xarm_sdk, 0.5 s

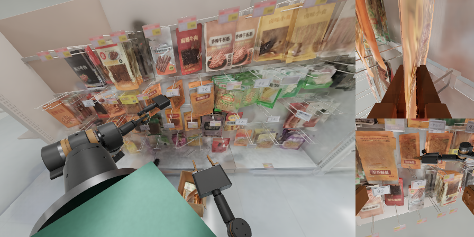R 378 270 799, 45 89 5, -89 46 -1, 72. L 618 755 905, 98 -17 9, 17 99 1, 4. Base. Head 49 43. Camera 126 40 1356, 45 64 -62, 73 -66 -16
right.set_servo_cartesian([377.9, 270.4, 799.3, -7.4, 87.2, 55.6])
right.set_gripper_position(847)
left.set_servo_cartesian([618.0, 754.8, 904.9, 9.9, 85.0, 0.2])
left.set_gripper_position(51)
base.move(0.0, 0.0, 0.0)
head.move(48.8, 43.0)

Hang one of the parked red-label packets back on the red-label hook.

right.set_servo_cartesian([378.0, 270.2, 799.3, -7.6, 87.2, 55.4])
left.set_servo_cartesian([624.5, 761.1, 903.4, 5.2, 84.9, -3.1])
left.set_gripper_position(239)
head.move(48.7, 43.1)
